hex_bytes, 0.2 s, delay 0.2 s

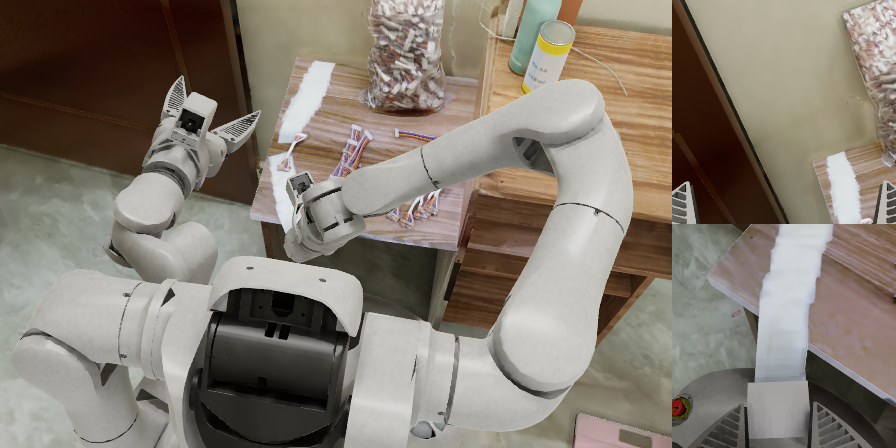R -54 1143 646, -15 92 35, 91 0 42, 41. L -186 860 753, 16 37 92, 91 30 -28, 119. Camera 1174, 0 85 52, 100 0 0

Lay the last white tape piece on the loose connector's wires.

80F8087F57FC80C7F9BA2800800800800800800031
